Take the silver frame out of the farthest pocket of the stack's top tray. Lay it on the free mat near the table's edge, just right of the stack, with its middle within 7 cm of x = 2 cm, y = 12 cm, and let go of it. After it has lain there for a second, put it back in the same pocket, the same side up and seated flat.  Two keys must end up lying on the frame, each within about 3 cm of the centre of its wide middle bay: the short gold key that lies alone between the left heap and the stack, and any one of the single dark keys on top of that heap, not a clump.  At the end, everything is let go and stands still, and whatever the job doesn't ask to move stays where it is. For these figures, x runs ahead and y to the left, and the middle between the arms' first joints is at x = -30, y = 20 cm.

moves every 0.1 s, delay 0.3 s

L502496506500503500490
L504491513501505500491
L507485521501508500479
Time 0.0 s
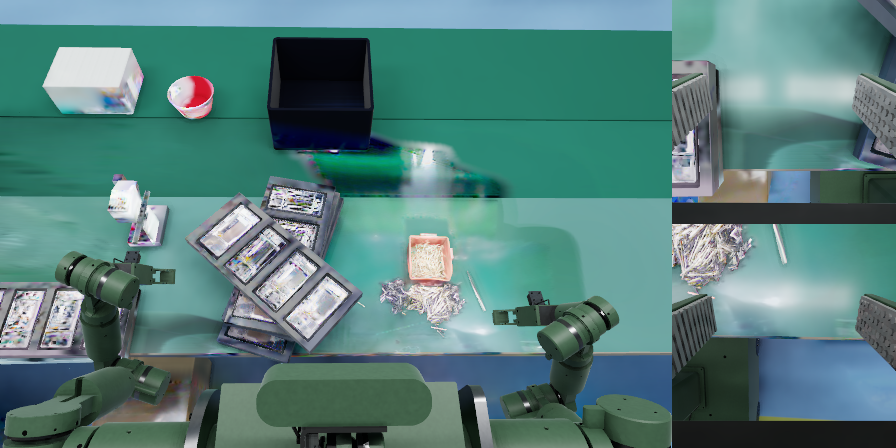C560 R612761340498596528600501502086e621748292 L398756362502594534600498500087e393742304

L510481527501511501486
L510479530502512501475
L510479530502512501487
L507483523501509500485
L505488516501506500495
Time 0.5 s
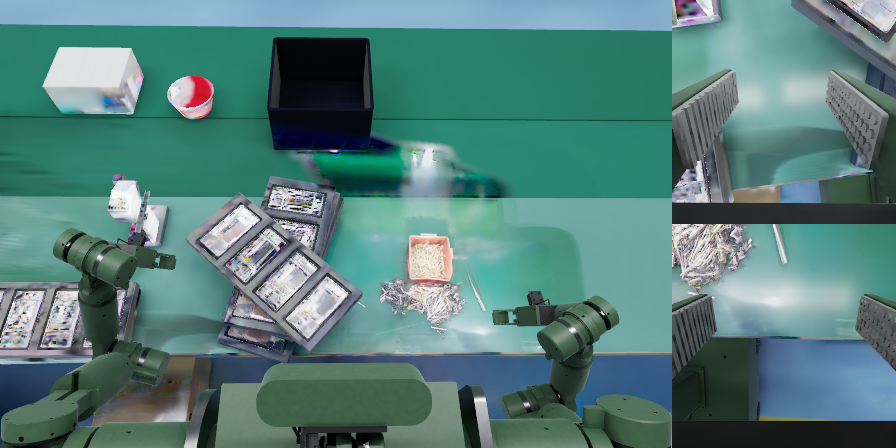C560 R612761340498596528600501502086e621748292 L402749372506593535599499485057e392736312

L502494508501503500500
L500498502
hold
hold
hold
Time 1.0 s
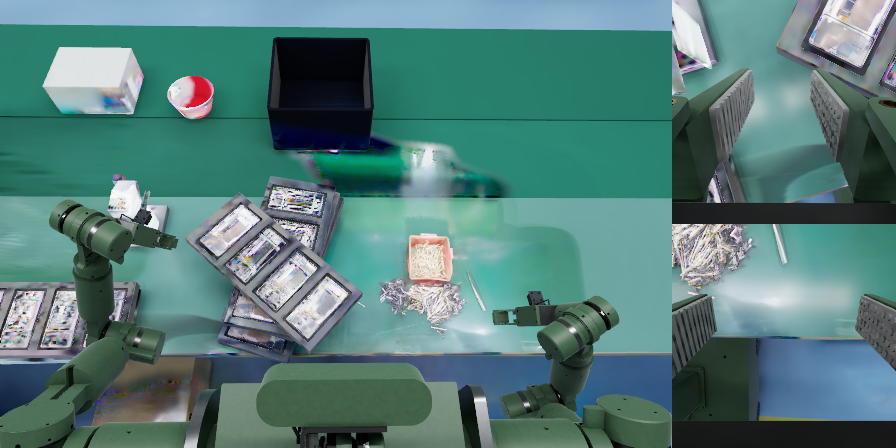C560 R612761340498596528600501502086e621748292 L405743381511593536596500472039e391729319

L507503506500503500500e501499501
L526510521500511500500e506498503
L547519535501519500500e511497505
L559526540501523499500e513497506
L561531538501523499500e514496506
L552528529502519499500e512497505
L532519516501512499500e507499502
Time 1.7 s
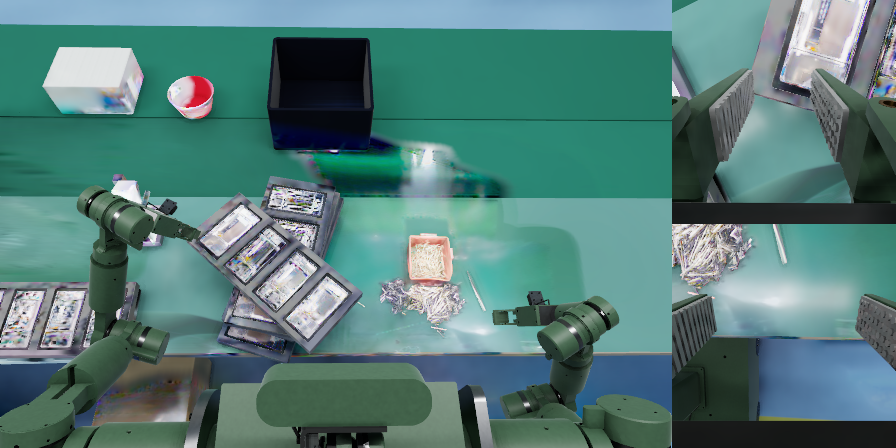C560 R612761340498596528600501502086e621748292 L420749392518592534588500453039e394728320

L511508505500504500500e503499501
L502501501
hold
hold
hold
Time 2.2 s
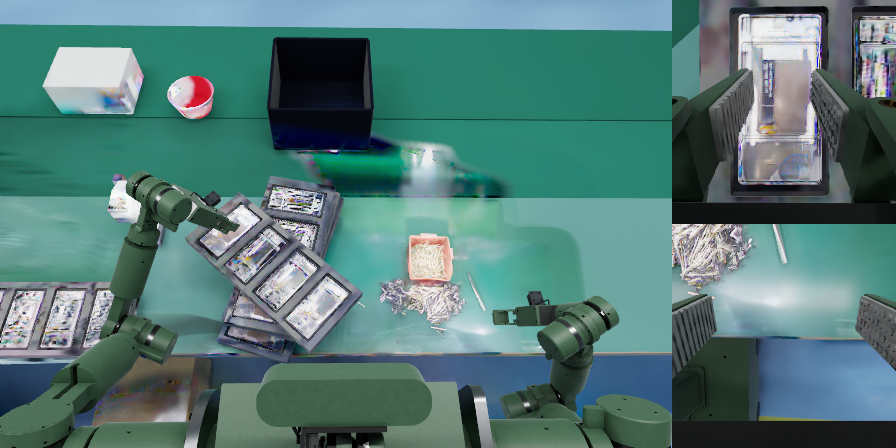C560 R612761340498596528600501502086e621748292 L438759403527591530574500433039e398727322

L500507501e499504497
L500520501e498509492
L500523500e498510491
L499512500e499505495
L500502500
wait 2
